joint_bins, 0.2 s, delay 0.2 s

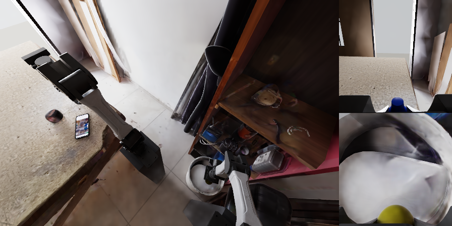R joints 23 209 108 17 0 0, 225 -153 -408, 10 4 -99, 39 -92 0, 52. L joints 95 123 77 48 0 0, -49 869 273, -8 100 3, 100 8 1, 27. Camera -42 17 729, 40 35 -85, 66 -75 0

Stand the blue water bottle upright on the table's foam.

128 128 128 128 128 128 255 128 128 128 129 128 127 253
